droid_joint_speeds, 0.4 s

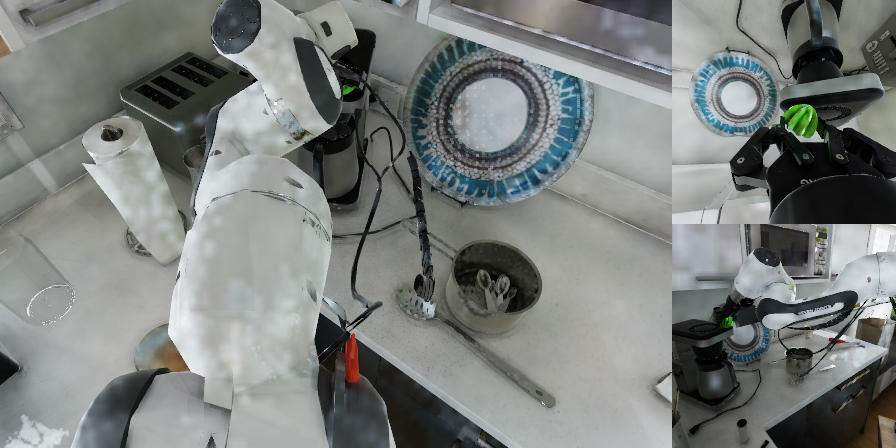R joints 2 16 6 -83 -35 143 44, 814 58 374, 74 -22 -63, 29 96 0, 56. Camera 119 -63 823, 62 12 -78, 18 -98 0

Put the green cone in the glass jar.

[-0.02, -0.24, 0.04, -0.23, 0.08, 0.00, -0.08, 0.82]
